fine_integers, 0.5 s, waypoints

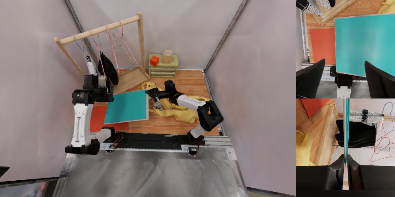R 291 39 221, -4 97 -24, 0 24 97, 7. L 190 304 300, 60 1 -80, 0 -100 0, 87. Camera -195 11 954, 51 2 -86, 3 -100 -1
29100,3902,22126,350,-24507,-19156,692,19030,30387,29989,-29773,-24,-9858,8713

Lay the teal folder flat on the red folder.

28343,11627,18948,1002,-23974,-19246,0,19005,30395,29988,-29781,-38,-9850,8760
